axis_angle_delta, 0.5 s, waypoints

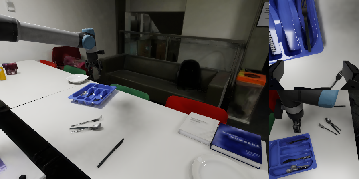R 713 -11 255, 2 -8 -100, 8 -99 8, 85. Camera 10 -835 616, 75 51 -41, 57 -82 3

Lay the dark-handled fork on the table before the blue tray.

position: 4.1 1.1 -14.1; rotation: 0.01 0.66 0.75 9.2
